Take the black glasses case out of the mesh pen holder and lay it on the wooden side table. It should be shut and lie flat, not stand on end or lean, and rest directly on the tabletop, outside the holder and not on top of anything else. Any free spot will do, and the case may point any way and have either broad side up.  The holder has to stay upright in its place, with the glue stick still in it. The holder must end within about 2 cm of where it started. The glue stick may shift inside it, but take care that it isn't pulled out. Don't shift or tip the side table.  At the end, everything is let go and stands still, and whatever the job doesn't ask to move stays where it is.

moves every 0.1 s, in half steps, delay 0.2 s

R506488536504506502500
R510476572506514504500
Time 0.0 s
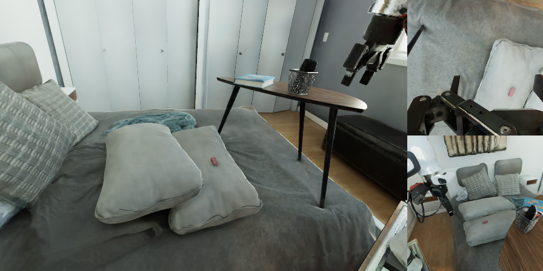C526 R606533403490599512412497453089e662470285

R516462615510522505500
R524454647510528505500
R529450667512532505500
R529452675512534503500
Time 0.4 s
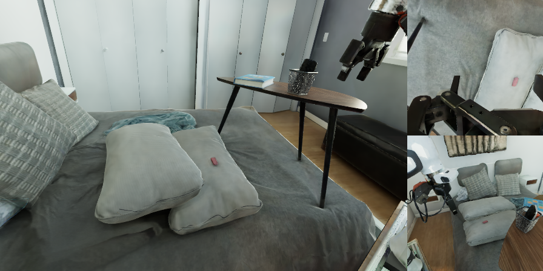C526 R607530413487598518409495459089e659467290

R530454679512536503500
R530456679512536503500
R530460679514538505500
R530462679514540505500
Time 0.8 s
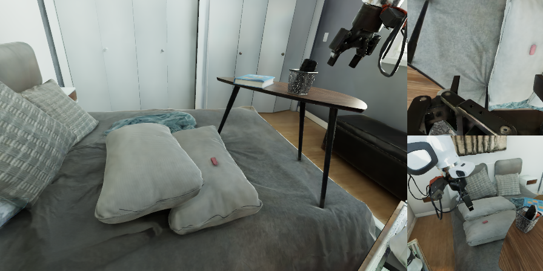C526 R610523436486595527404493474089e652458302

R528466679516542507500
R526468681517544509500
R524474681519546511500
R524480681519548513500
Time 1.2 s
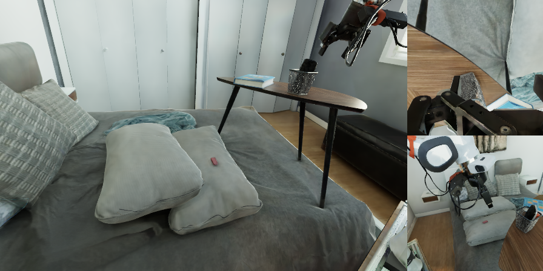C526 R614518460489592538401491492089e645453318

R523490669521548513500
R521496659521548513500
R517502633519542511500
R516502613515538509500
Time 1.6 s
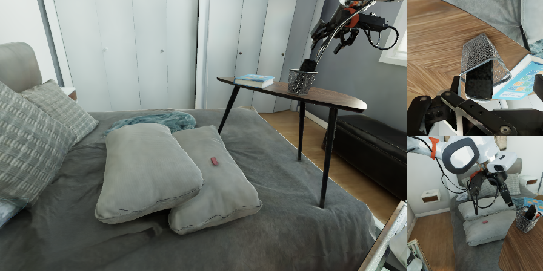C526 R618517483493587550402484514089e638451333

R512498575510526505500
R509492548506516502500
R505488526504508500500
R505486516
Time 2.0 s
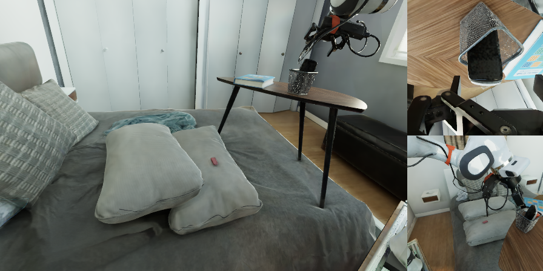C526 R619519496497584555406479527089e635451342

R505486510
R505490510
R504492508
R502496506
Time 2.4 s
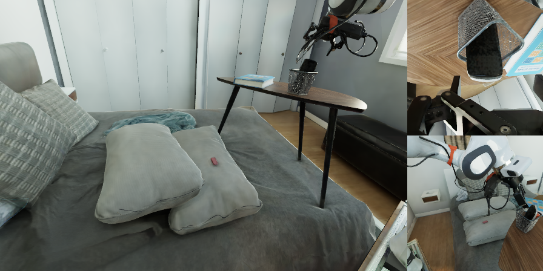C526 R619518497498583555407478528089e634451344

hold
hold
hold
hold
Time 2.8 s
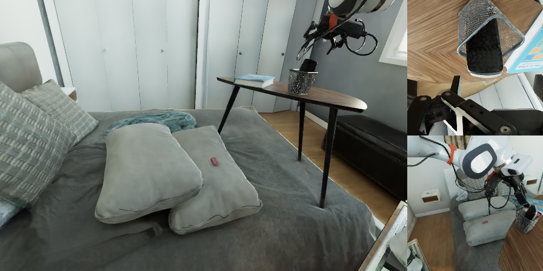C526 R620517498498583556407479529089e634451344

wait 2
R503522514
R506546532500502498500
R508564544500504498500
R507574554502506498500
R505568554
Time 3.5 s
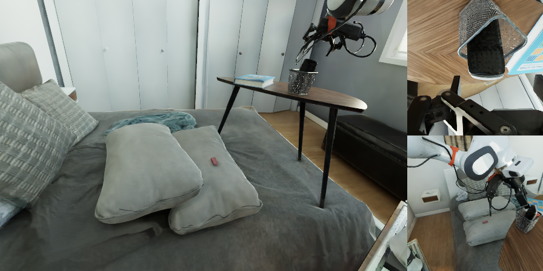C526 R620521500499583555407480530089e633452347

R503558550
R504536536
R503520526
R503506514
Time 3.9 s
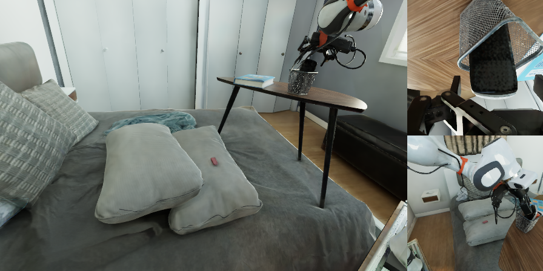C526 R620532506501583556407481531089e631454355

R502498508
R500494504
R500496502
hold
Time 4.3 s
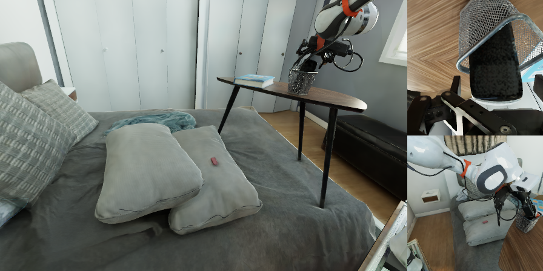C526 R621533508502583556407481531089e630455357

hold
R500498500500500502460
R500498500500500502460
R500498500500498500460
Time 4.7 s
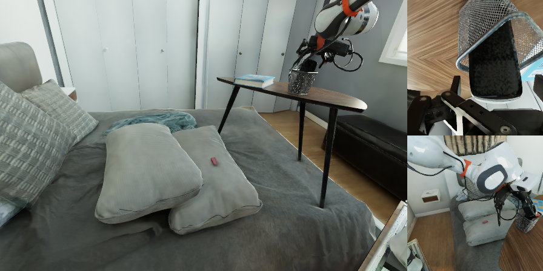C526 R621532508502583556407480532087e630455357

R498498500500498500460
R498498500500498500460
R496498500500498500460
R496496500500498498460
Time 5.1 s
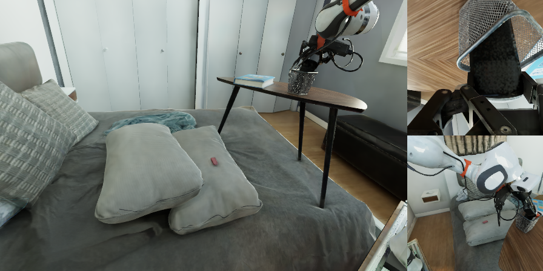C526 R621532508501583556408480532058e630455357

R496494500500498498460
R498482500500498498460
R502470500
R504452498
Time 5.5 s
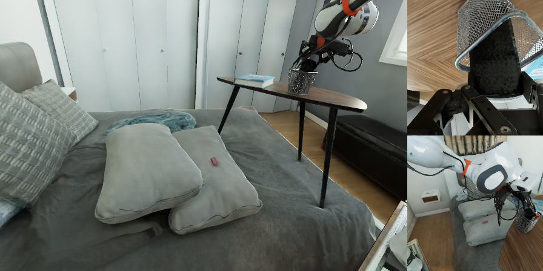C526 R620532508501583556407480531058e630455357

R504436496
R503414490
R503396488
R503380484
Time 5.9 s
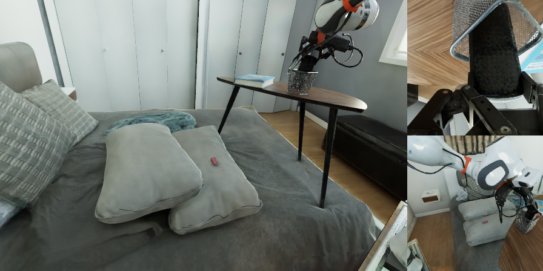C526 R620525510501582557407480531058e630455357

R505372484
R505378484
R503388486
R503426486
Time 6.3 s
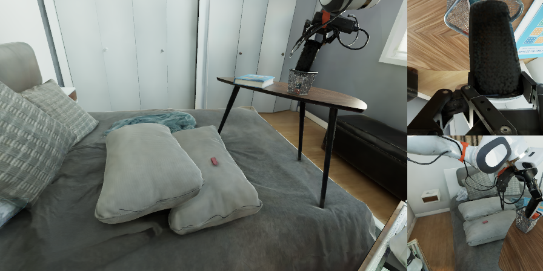C526 R620508510501582558407480530058e631454354

R503460488
R503486490
R503498490
R503500490
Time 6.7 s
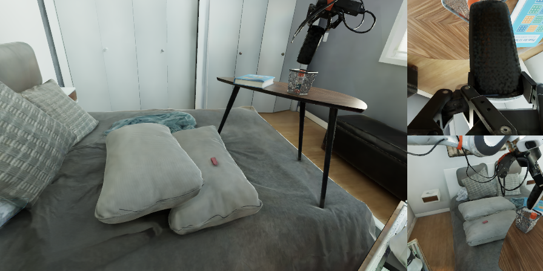C526 R620498509501582558407480530058e631453353

R504498492
R502496494
R502496496
hold
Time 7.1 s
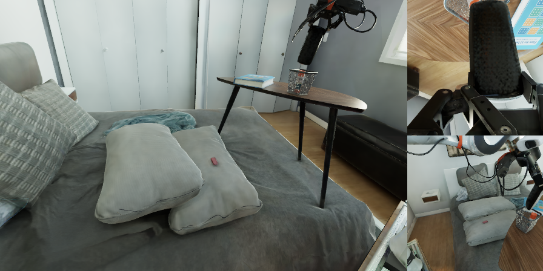C526 R621499508501583556407480531058e631453353

hold
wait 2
R506500502497510510490
R510500505493518520490
R517500511490528531490
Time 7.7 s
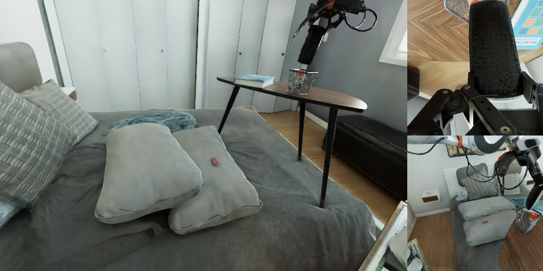C526 R621498508501583556407480531058e631453353

R523500519486536535490
R526502529486540537490
R526504539484542537490
R528506545484544537490
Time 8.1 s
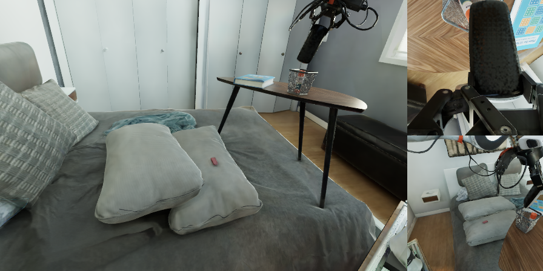C526 R623498507494586550416468545058e632454355

R533508550484544539490
R537508552484544539490
R541506554484544539490
R543506556484544537490
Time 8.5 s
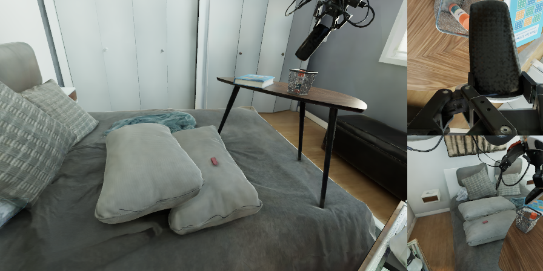C526 R627498510486588545434458562058e632456361

R543506556484544537490
R543506556484544537490
R543506556484544539490
R545508556484546539490
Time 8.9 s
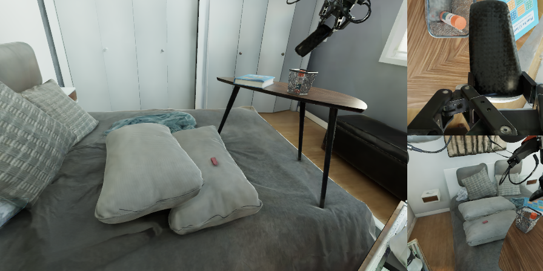C526 R632498514477588541455453576058e633460369

R545508556482546539490
R545518556482546539490
R545526556482546539490
R545550554482546539490
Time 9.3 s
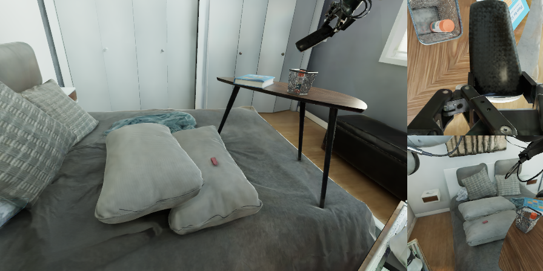C526 R637498519467586540480453586058e636464376

R545568550482546539490
R540586544482544537490
R536596540482542537490
R530582532486536529490
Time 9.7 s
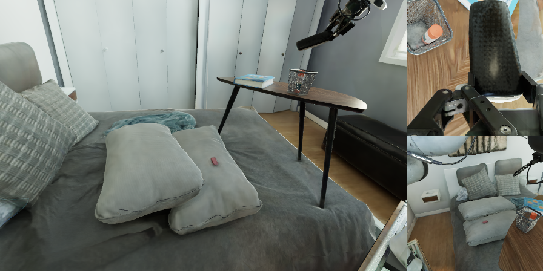C526 R642505524459582540505459591058e639469382

R526588531488536529490
R523592527488540531490
R521580521489536527490
R521588517488538529490
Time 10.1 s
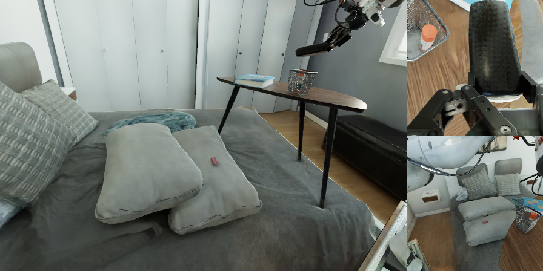C526 R645516527452578540523467592058e640472386

R521594515488540531490
R519582513490536529490
R517590511488536529490
R517596509486538531490
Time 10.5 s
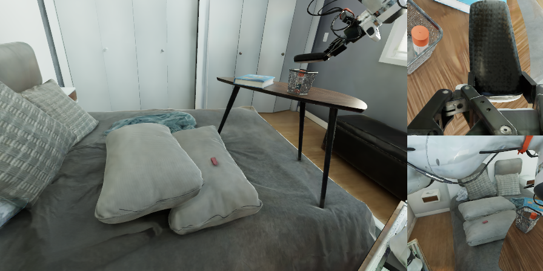C526 R646527529448574543538476589058e641473387

R514584507487536527490
R516592507487536527490
R514598505487534525490
R514602503485534527490
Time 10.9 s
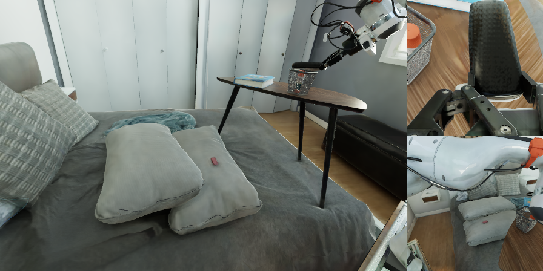C526 R646538529444569545551486585058e642475388

R516610503487532523490
R516614503489528517490
R518600503491522513490
R516582501494518506490
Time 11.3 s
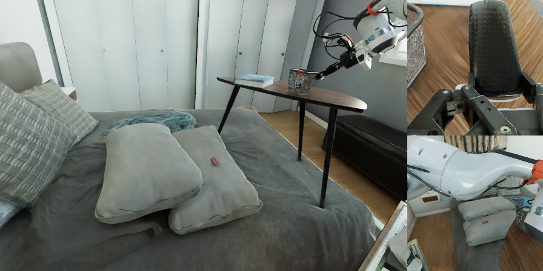C526 R646551530441565548561496579058e642477390

R518564503496514504490
R518548501498512502490
R518540501498510500490
R518532501498510500490
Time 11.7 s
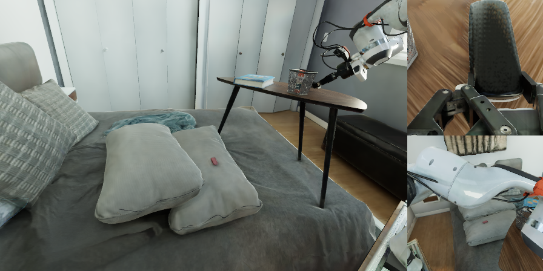C526 R645560530441564549564500577058e643479392

R518528501498508500490
R518524501498508500521
R518522501498508500521
R518522501498510500521
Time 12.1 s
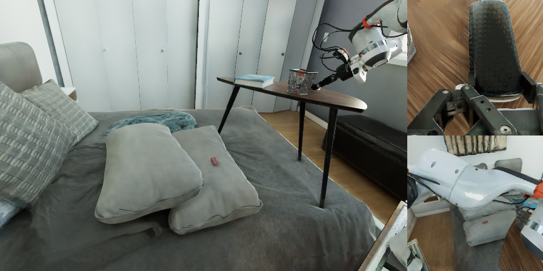C526 R645561530441564549564500577058e643480393

R518522501498508500515
R516522499498508500506
R512520497498506500500
R506514498
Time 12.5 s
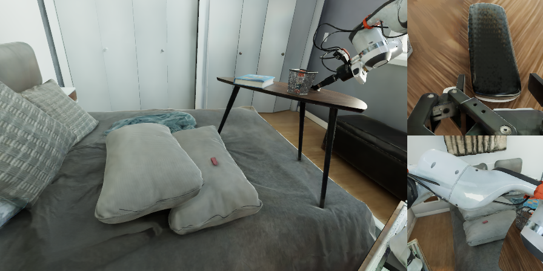C526 R647562530442564550565500576079e643480393

R500506498
hold
R498496500
R500496500
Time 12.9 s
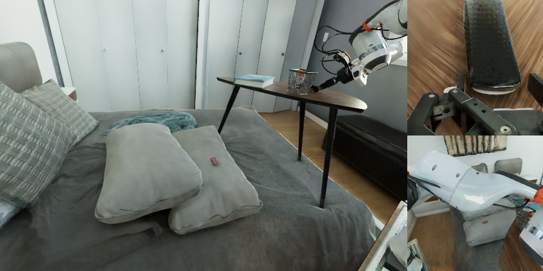C526 R648565530443564551567500575078e644480393

R500496500
R507476488500500500511
R517454477500500500511
R532422456500500500509
R543396436
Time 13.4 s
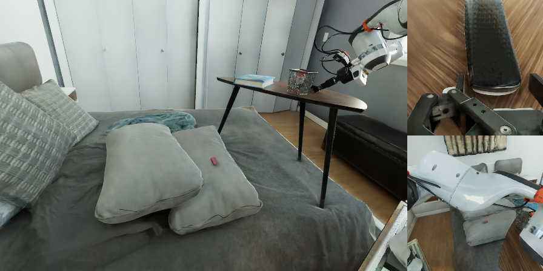C526 R648563530443564551567500574088e644479392

R544384420
R541382410494496502500
R524418425492496502500
R509458443492496502500
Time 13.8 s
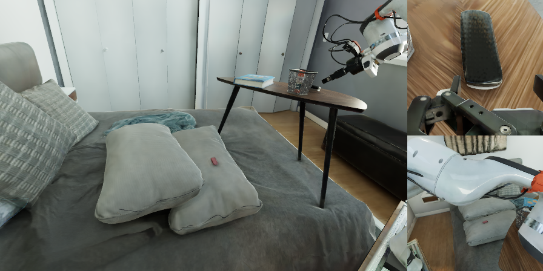C526 R655548525444563554568497574089e645473386

R496492460492496500500
R493510472492496500500
R493512476492496500500
R493506480492496500500
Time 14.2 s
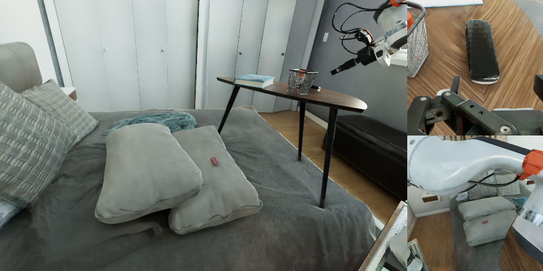C526 R657542520444563554568498574089e645468381

R495500484494498500500
R497496490
R500494494
R500496496
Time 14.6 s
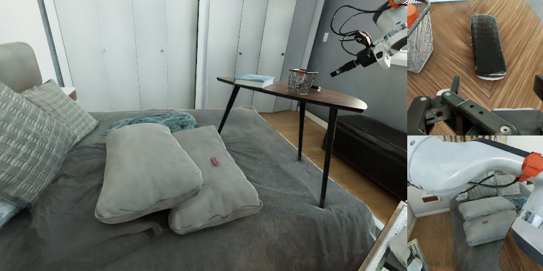C526 R657543518443564551567500575089e645468380

hold
hold
hold
hold
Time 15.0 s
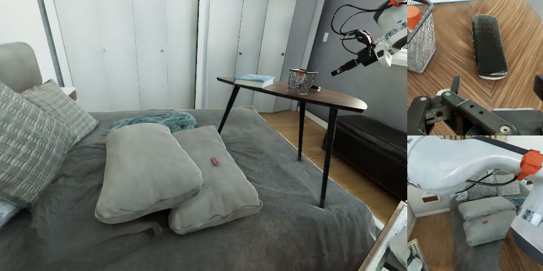C526 R657542518443564551567500574089e645468380

hold
hold
hold
hold
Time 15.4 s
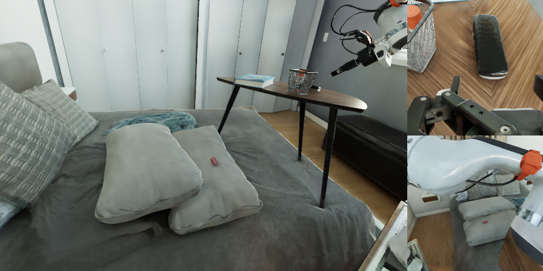C526 R656543518443564551567501574089e645468380

hold
hold
hold
hold
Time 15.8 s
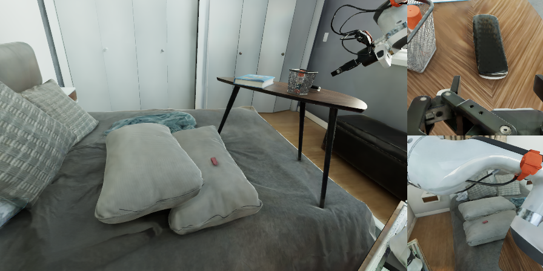C526 R656543518443564551567501574089e645468380

hold
hold
hold
hold
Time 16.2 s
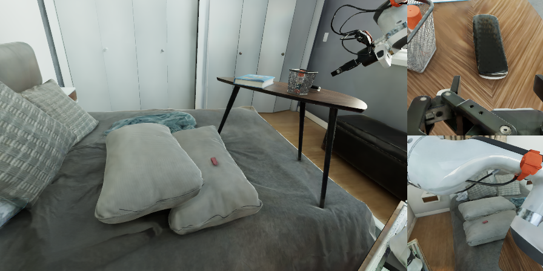C526 R656543518443564551567501574089e645468380

done
